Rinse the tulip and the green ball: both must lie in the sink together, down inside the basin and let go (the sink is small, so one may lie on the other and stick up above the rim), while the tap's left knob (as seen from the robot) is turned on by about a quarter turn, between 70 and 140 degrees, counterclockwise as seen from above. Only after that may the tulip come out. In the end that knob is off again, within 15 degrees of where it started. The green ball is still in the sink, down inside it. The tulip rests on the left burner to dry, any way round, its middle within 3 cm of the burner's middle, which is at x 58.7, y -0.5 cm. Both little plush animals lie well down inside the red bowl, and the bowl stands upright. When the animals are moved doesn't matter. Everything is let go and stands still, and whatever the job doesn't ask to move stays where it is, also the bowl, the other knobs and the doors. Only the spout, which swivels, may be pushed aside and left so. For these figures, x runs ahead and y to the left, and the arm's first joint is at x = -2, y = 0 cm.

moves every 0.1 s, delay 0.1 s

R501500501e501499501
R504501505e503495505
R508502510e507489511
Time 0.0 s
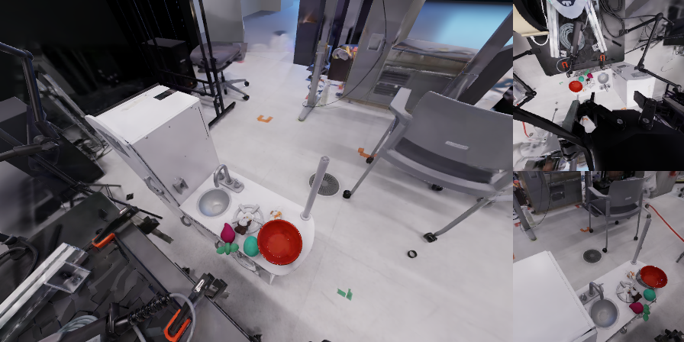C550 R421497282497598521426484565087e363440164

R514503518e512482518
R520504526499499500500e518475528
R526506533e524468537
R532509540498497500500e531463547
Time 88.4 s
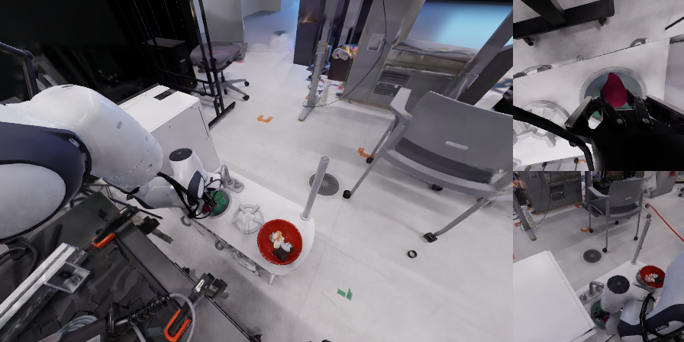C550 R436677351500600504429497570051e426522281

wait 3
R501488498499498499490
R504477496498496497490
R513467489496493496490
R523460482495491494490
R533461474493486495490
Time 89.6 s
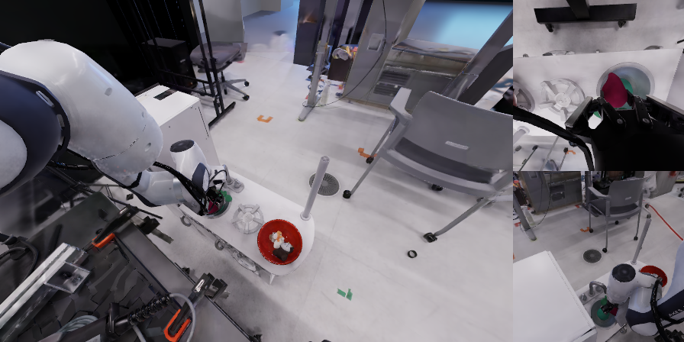C550 R448667344505600498416505554051e431510281

R534485468490484500490
R534486469490484500490
R530487474491485500490
R534489475490484499490
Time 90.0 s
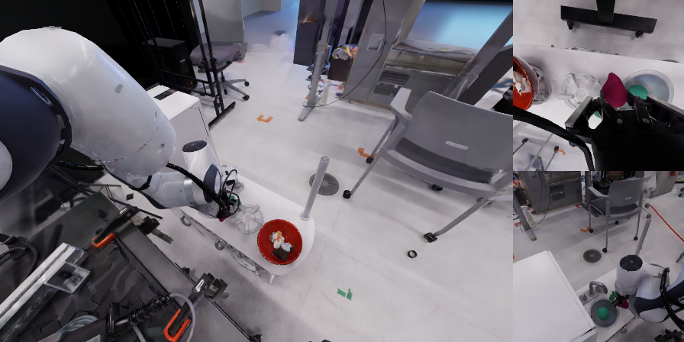C550 R459665336507599492408510538051e437507277

R537491475489482499490
R529492482491486499490
R530495487493490500490
R529498491495493500490
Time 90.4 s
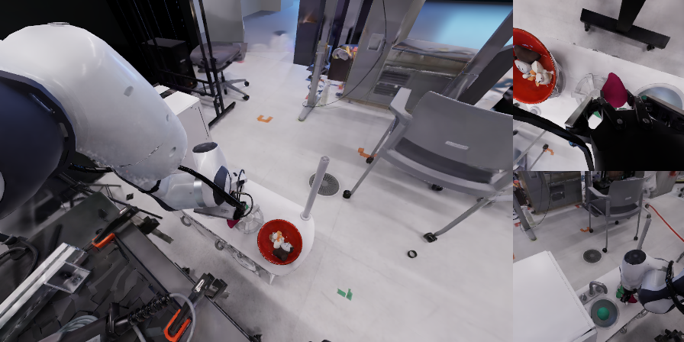C550 R468665329509599486403512523051e441507274

R529500493496495500490
R527503494496496500490
R523506497497497501490
R519509500497498501490
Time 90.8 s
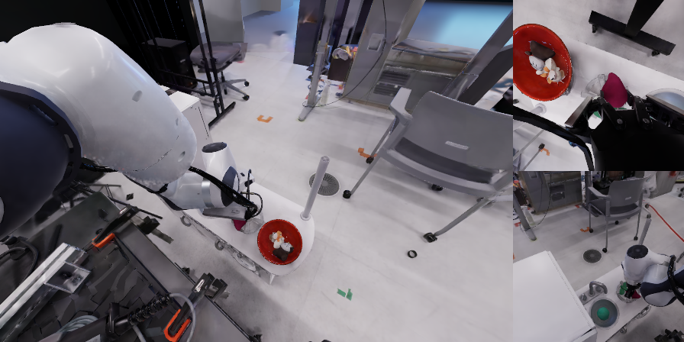C550 R475664327509598484402512517051e443508272

R516509502
R515509503
R514509503
R514508502497500501490
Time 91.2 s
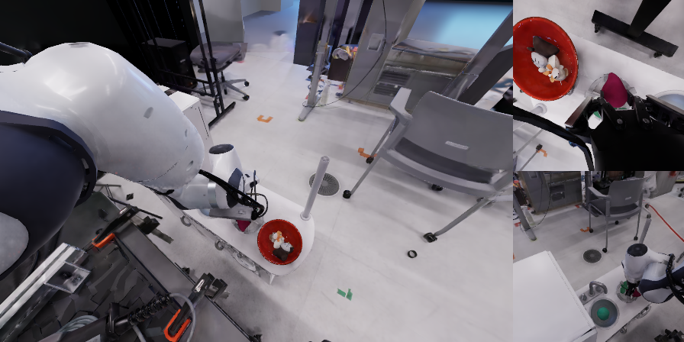C550 R478666327509598483402512515051e445511271

R514508502
R512506502
R509504502
R507503501
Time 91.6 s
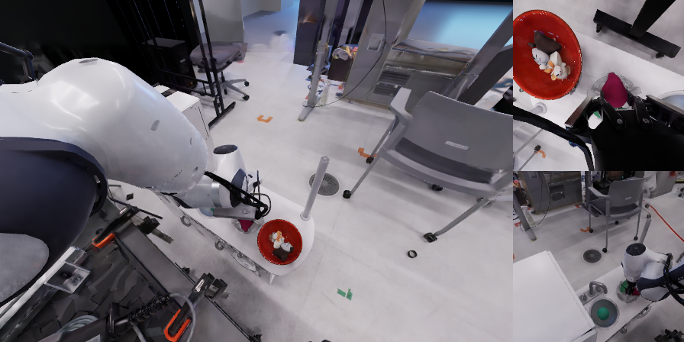C550 R480668327509598482402511514051e445514270

R505503500
R505503499
R504503499
R504503499
